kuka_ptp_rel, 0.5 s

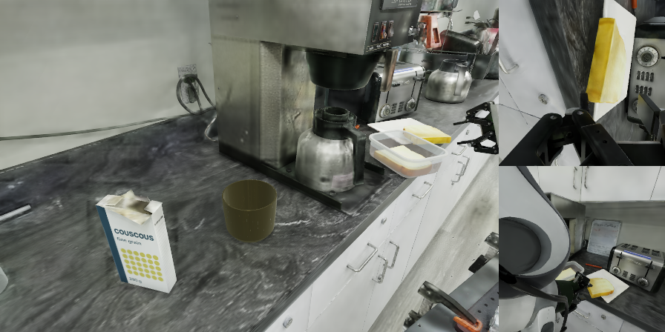R joints 6 2 -51 -155 130 138 -69, 413 -286 70, 86 -11 -50, 50 -7 86, 52. Camera 42 641 426, 75 -44 -49, -52 -85 -2

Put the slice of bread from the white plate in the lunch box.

PTP_REL {A1 -0.02, A2 6.97, A3 3.45, A4 2.79, A5 6.23, A6 -4.90, A7 0.37}
